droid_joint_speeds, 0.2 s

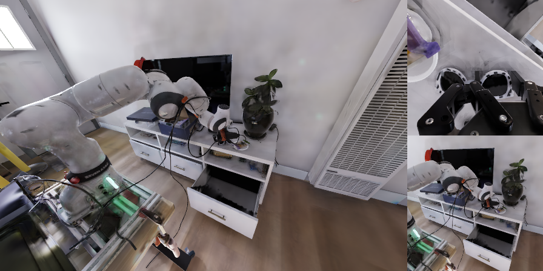R joints -45 72 26 -74 -24 150 -52, 683 -273 506, 19 13 -97, -57 82 0, 50. Camera -98 -589 1121, 72 44 -54, 48 -87 -7

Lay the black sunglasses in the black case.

[-0.07, -0.17, 0.04, -0.18, 0.03, -0.02, 0.05, 0.89]
